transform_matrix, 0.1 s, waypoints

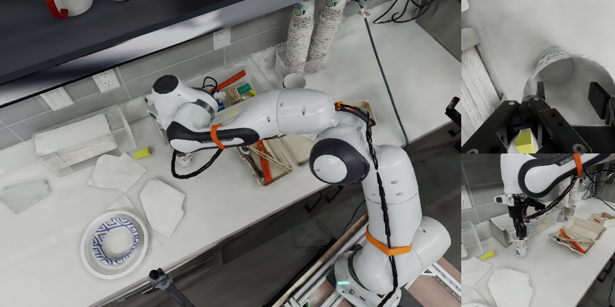R 693 192 104, -1 1 -100, -85 53 1, 51. Camera 173 421 1119, 34 -30 -89, -65 -76 1
matrix: -0.532 -0.846 -0.012 0.693 -0.846 0.532 0.007 0.192 0.000 0.014 -1.000 0.104; gripper: 0.051

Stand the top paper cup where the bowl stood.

matrix: -0.535 -0.845 -0.002 0.696 -0.845 0.535 -0.001 0.192 0.002 0.001 -1.000 0.104
